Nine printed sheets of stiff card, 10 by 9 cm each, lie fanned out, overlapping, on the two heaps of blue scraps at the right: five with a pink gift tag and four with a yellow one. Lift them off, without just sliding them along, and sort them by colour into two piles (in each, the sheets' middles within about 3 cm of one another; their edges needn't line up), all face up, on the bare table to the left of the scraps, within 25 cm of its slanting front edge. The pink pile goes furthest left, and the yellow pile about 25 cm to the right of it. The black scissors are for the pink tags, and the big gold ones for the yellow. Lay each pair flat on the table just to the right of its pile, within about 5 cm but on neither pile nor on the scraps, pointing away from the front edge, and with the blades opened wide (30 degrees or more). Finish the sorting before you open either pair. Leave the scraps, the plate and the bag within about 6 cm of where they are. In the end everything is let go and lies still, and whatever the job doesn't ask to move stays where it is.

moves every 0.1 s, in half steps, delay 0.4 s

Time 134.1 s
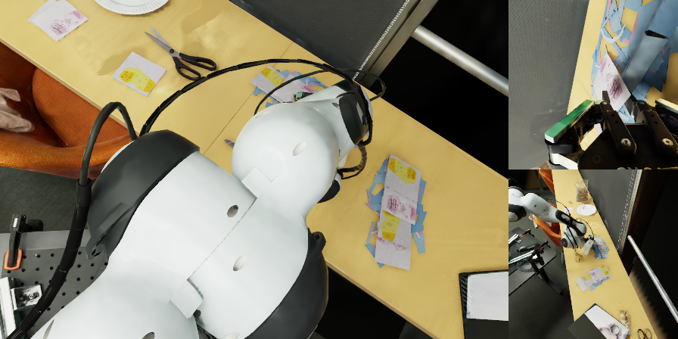C568 R560705374505558582496582443029e507584265

hold
hold
hold
hold
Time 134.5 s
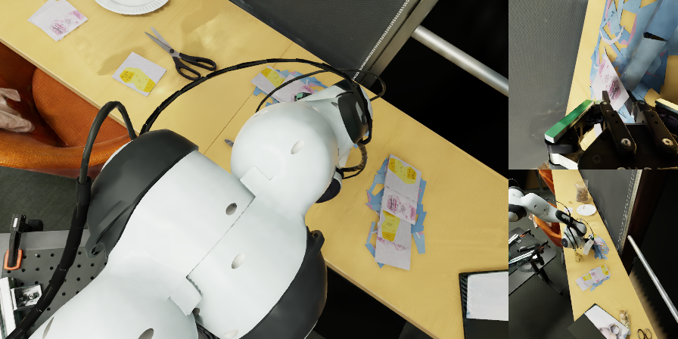C568 R560705373505558581496581442029e507584265

hold
R499494501500500500471
R499488501500500500471
R500472506500500500472
R505456510500500500489
R500454506499500499493
R500454503497500500495
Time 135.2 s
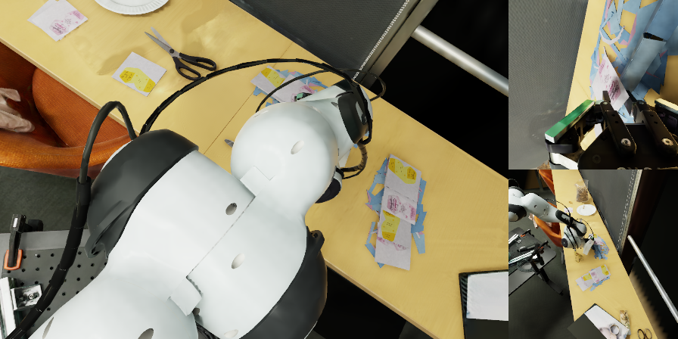C568 R560705373505558581496581442011e507583265

R498444493
R497430489
R494412489
R490400485
